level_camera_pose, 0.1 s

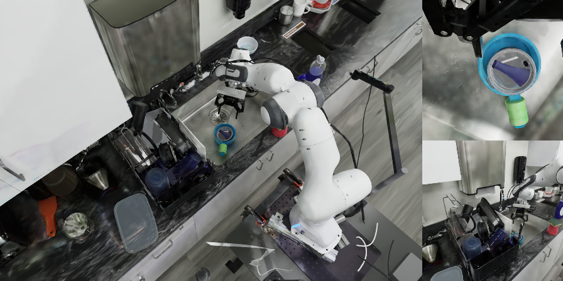R 84 1344 845, -15 83 -53, 95 -3 -32, 88. Camera 1354, 0 89 46, 100 0 0
R521836461485583447595497468088

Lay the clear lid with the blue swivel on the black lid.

R523817461487583445595494469088
